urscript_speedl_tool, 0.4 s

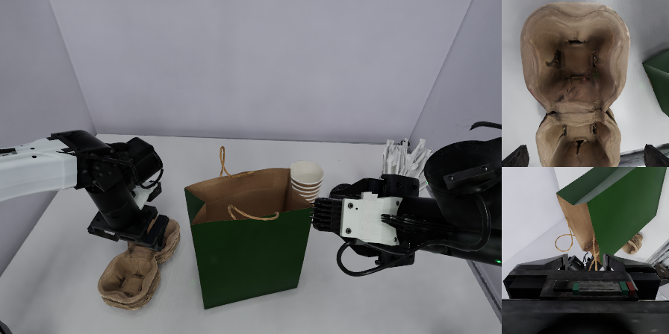R 130 327 285, -59 53 60, -8 71 -70, 42. L -213 541 384, 6 99 11, 97 -3 -26, 91. Camera 676, 2 66 75, 100 -3 0

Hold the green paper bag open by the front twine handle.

speedl(in_tool([-0.078, 0.049, 0.018, 0.00, -0.04, -0.12]), a=5) # right
rq_move(141) # right
speedl(in_tool([0.000, 0.000, 0.000, 0.00, 0.00, 0.00]), a=5) # left
rq_move(1) # left
